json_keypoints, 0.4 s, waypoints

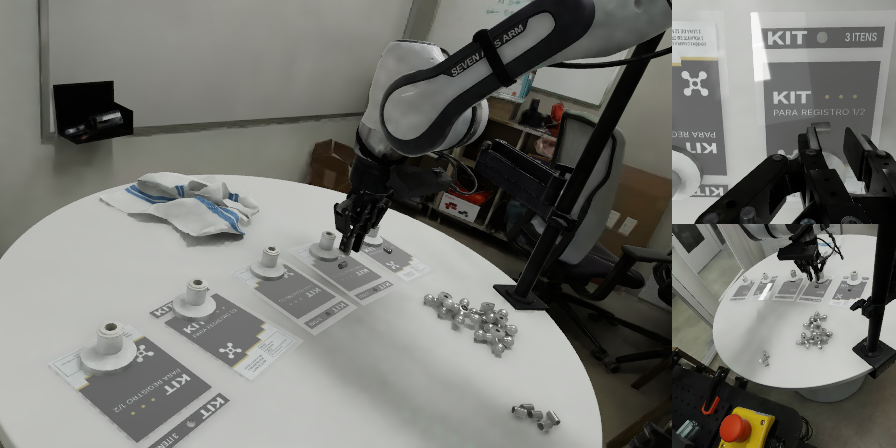R 685 -188 51, 0 0 -100, 15 99 0, 25. Camera 380 460 403, 43 -81 -41, -80 -55 25
{"arm": {"points": [684.7, -188.3, 171.1, 681.7, -210.2, 51.0, 688.3, -165.4, 51.2]}}

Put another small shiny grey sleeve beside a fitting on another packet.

{"arm": {"points": [587.6, -162.4, 195.6, 571.8, -178.3, 75.5, 603.4, -145.8, 75.6]}}
